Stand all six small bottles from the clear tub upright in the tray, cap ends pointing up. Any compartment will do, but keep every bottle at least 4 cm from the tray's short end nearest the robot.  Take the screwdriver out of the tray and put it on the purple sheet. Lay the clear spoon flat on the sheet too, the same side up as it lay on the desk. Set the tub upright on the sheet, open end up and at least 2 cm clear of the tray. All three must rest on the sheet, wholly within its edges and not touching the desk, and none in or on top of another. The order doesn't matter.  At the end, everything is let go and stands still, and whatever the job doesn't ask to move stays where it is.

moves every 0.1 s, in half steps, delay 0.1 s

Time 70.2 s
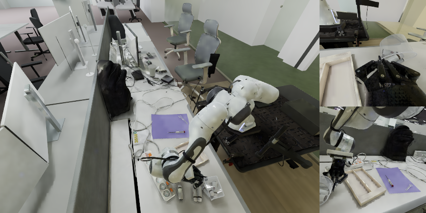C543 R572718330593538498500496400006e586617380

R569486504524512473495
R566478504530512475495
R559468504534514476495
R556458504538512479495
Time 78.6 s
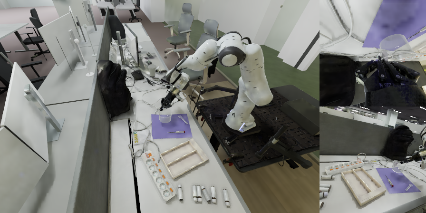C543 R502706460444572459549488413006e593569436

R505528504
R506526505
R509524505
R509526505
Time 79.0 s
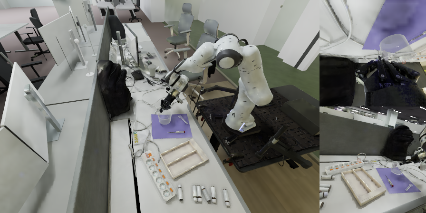C543 R502710460444572459549489413006e590571436

R509522505
R509518505
R509512505
R510508503
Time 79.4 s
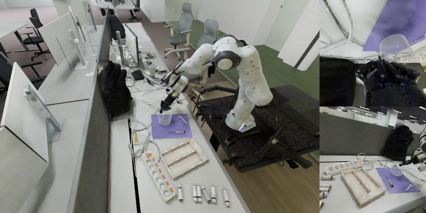C543 R502712460444572459549489414006e589573436

R510504503
R510504503
R510504503
R510502503
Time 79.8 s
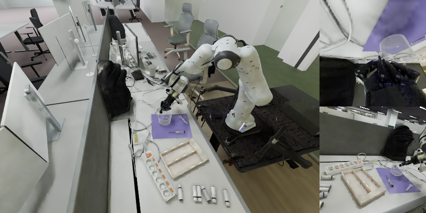C543 R502713460444571459550489414006e589573437

R509502502
R508500499
R507500498
R504498498
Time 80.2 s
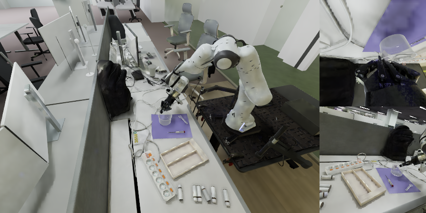C543 R502713460443571459550489414006e589573438

R503496500
R502496501
R501494498
R501494498
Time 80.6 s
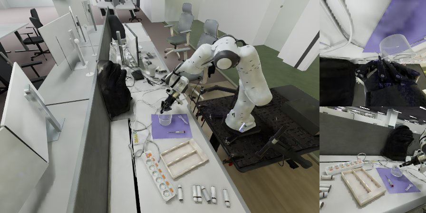C543 R503714461444572459550490414006e589573438

R500494497
R500496497
hold
hold
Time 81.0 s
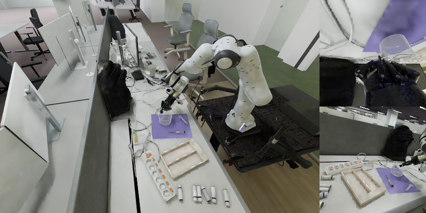C543 R503713460443572459549490414006e589572438

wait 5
R500504503
R500508503
R500512503
R500516503
R499516502
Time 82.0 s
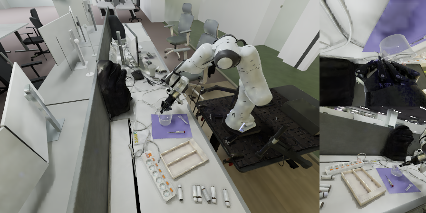C543 R503713460443572459549490414006e589572437

R499516502
R499516502500498500520
R499516502500498500520
R499514502500498500518
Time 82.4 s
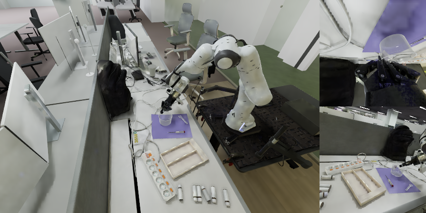C543 R503713460443572459549490413011e589573437

R496510502500498500509
R493504502
R490500502
R492498501
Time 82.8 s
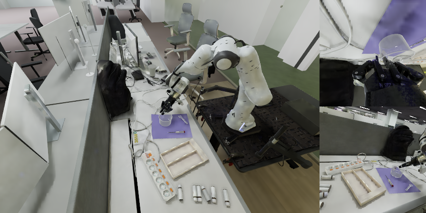C543 R503715460444572460549490414025e588573437

R496498499
hold
hold
hold
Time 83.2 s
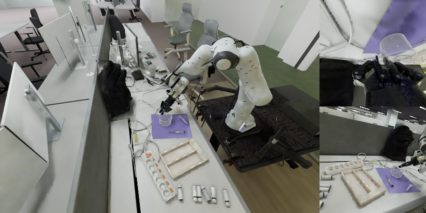C543 R503715460444572460550490414025e588574437

R503476500
R502454501
R505416494498500499523
R511384486498498499523
R528396459503492497521
R547422432507488495511
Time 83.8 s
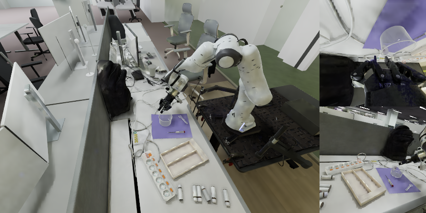C543 R500707460443571458551490415041e591570437

R562454411509486492500
R559478427508490491500
R560488425509488492500
R560492425511486493500
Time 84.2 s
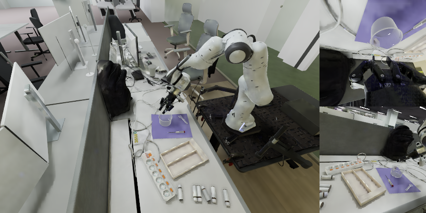C543 R504700449446572456556491418048e599564434

R561492418511484493500
R553488435511486496500
R553486432511486496500
R554486430513484497500
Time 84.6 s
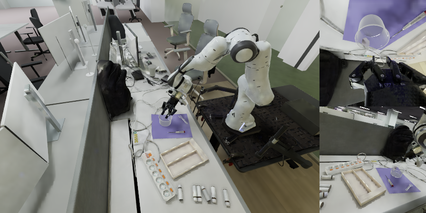C543 R509701437451574454561492421048e602561431

R556486422513482497500
R550486438513486497500
R550486435513486497500
R553486432511486499500
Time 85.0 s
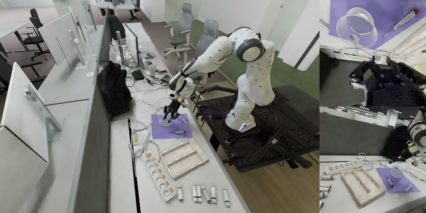C543 R514701426455576453567493426048e605559428

R556488424511484499500
R548488441511488499500
R547488438511488499500
R547486435511488499500
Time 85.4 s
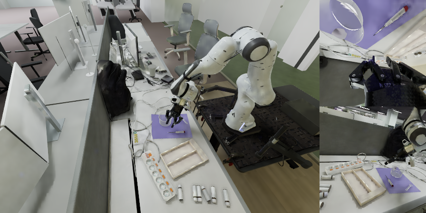C543 R519701414461578451573495432048e608558425

R552486426511486499500
R544486443510490500500
R545486441510490500500
R546488437510490500500
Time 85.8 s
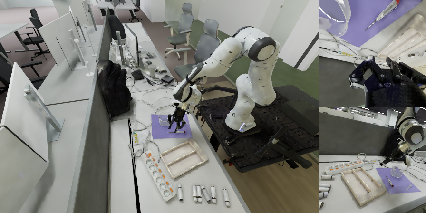C543 R523701403465580451578496438048e610557422

R549488429511488499500
R542488444510490500500
R544488443510490500500
R545488441511490499500
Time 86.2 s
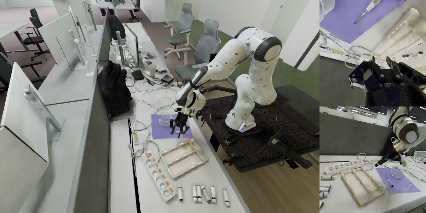C543 R528702392469581451583497444048e612556419

R548488431511488499500
R541486446511492499500
R541486443511492499500
R542486441511490499500
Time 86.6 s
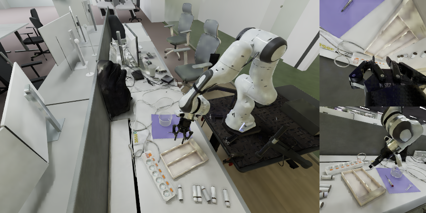C543 R533702381474583451587498450048e614556416

R544486433511488499500
R536486449510492500500
R534488445510490500500
R532488441510488500500
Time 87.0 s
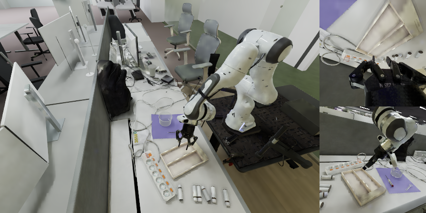C543 R539702370478585452590499456048e616556413

R533488431513486500500
R524490448513490500500
R525492443513490500500
R526496439513488500500
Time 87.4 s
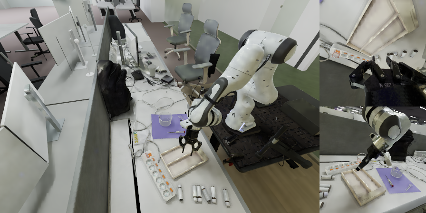C543 R544701359482586452593499463048e617556410

R530498431513486500500
R522500448513490500500
R522504444514490501500
R521506440514488501500
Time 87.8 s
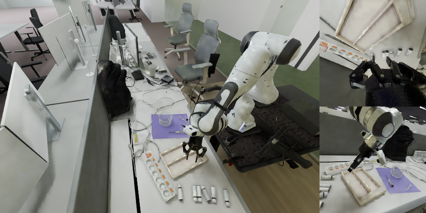C543 R549700348486587453595499470048e619556407

R525506428514486501500
R518504443512490502500
R518504440512490502500
R519504435513490503500
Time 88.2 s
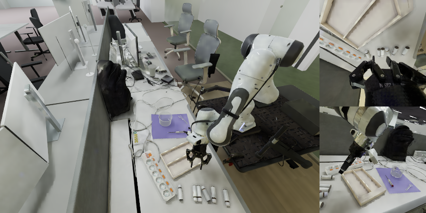C543 R554701337491589455597498477048e619557403

R518504430513488503500
R516504439510492503500
R514504444509492505500
R508504455509494505500
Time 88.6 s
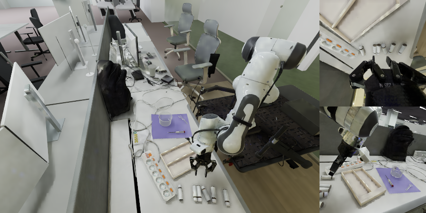C543 R558701327496591458599497484048e620559399

R504502460508494506500
R502502466508496506500
R500502472506496505500
R496502476506498505500
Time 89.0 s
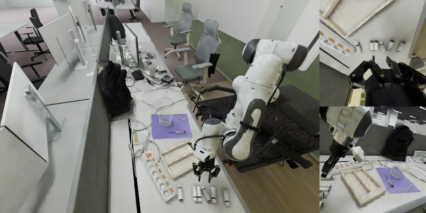C543 R561701321498592460599498489048e620560397

R495502481506498505500
R495500483506498505500
R495500483505498504500
R498500483505498504500
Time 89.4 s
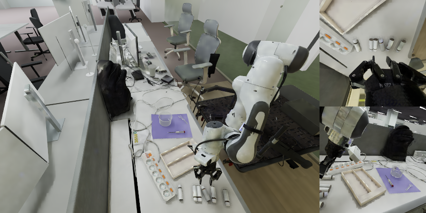C543 R562702317498592461600498490048e620561395

R497500487
R496500492
R495498496
R494498498
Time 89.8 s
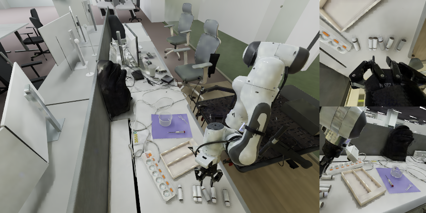C543 R563702316498592461600498491048e620561394

R493498499
R493498499
R496498499
hold
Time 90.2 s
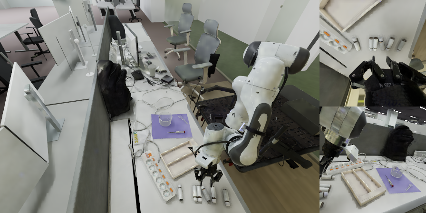C543 R562702316498593462600499491048e620561394

hold
hold
hold
hold
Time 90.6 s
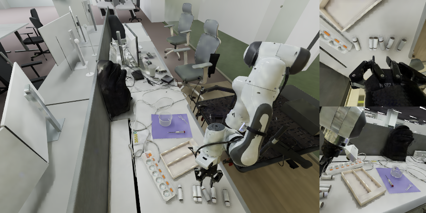C543 R562702315498593463600499491048e620561394

hold
hold
hold
hold
R501512511494492501490
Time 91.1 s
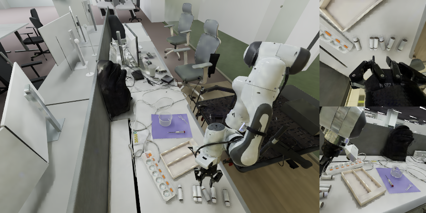C543 R562701315497593463600500491048e620562394

R504522521488486498490
R504540539478474498492
R503552554471466497500
R505556558467460496500
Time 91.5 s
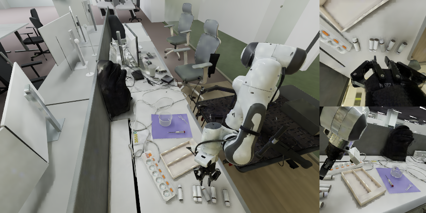C543 R562705319499591459600500498038e617563395

R507552552465460495500
R508534532470468496500
R510526516474476497500
R513518500477480497500
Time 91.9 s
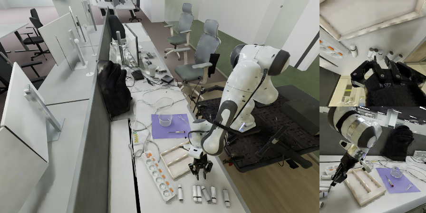C543 R561715329510586449599498516038e607566399

R515514491478484498500
R509512489480488499500
R504508488480490499500
R500506487481492498500
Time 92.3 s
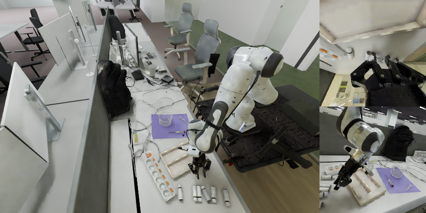C543 R563719332515583446597498524038e603568399

R497498485483496499500
R497498482486498499500
R498500480487500500500
R499502479487500500500
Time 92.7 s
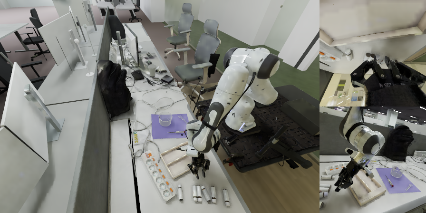C543 R563722333516582445596498527038e601570400

R498500480487500500500
R498496480487500500500
R495490481487500500500
R495488481487500500500
